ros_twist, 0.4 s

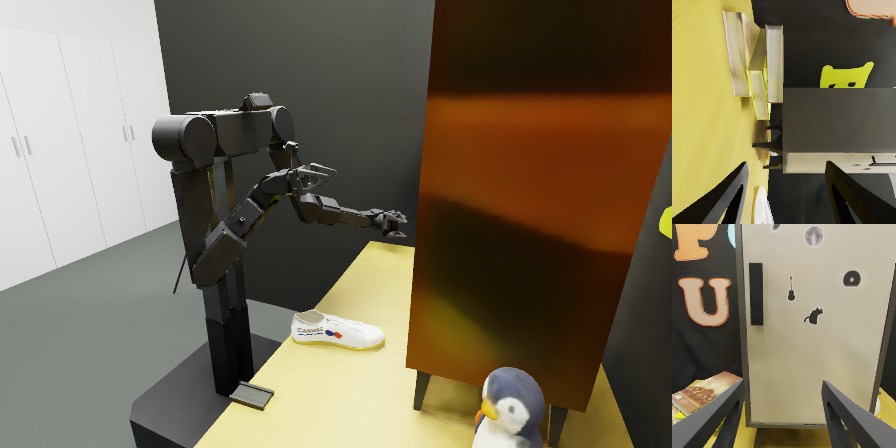R 454 -48 438, 97 8 21, 8 -100 0, 59. L 545 468 123, 89 -45 0, 1 1 100, 59. Base. Camera 872 -917 653, -39 86 -34, 91 41 0

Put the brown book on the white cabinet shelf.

right_twist: {linear: {x: 0.000, y: 0.000, z: 0.000}, angular: {x: 0.00, y: 0.00, z: 0.00}}
right_gripper: {position: 0.060}
left_twist: {linear: {x: 0.000, y: 0.000, z: 0.000}, angular: {x: 0.00, y: 0.00, z: 0.00}}
left_gripper: {position: 0.060}
cmd_vel: {linear: {x: 0.049, y: 0.010}, angular: {z: -0.013}}
